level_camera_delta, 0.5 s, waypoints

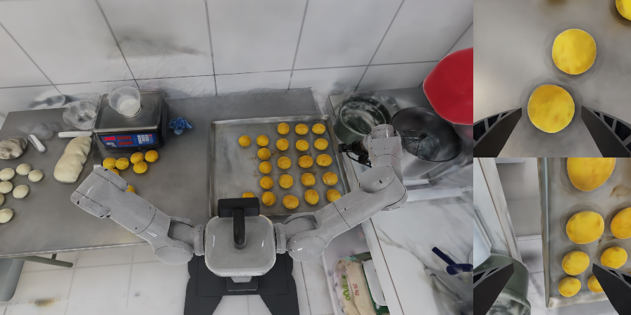R 521 1066 629, -15 93 33, -99 -15 -4, 89. L -561 1134 373, -16 96 22, 80 0 59, 81. Camera 1200, -2 87 49, 100 2 0

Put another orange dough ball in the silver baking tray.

R500500500500499501501 L501548500500500500501
